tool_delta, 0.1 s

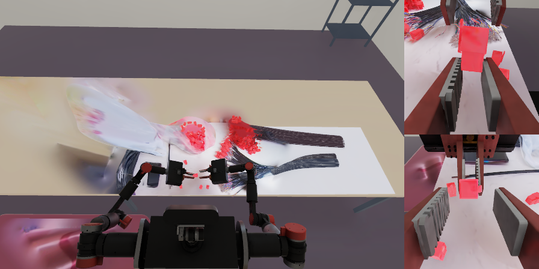R 16 1218 553, -92 39 0, 1 0 100, 34. L -42 1243 553, 92 39 1, 1 -1 -100, 14. Camera 1331, 1 82 57, 100 -2 0

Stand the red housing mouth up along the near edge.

R504502500499500500501 L500500500500500499486
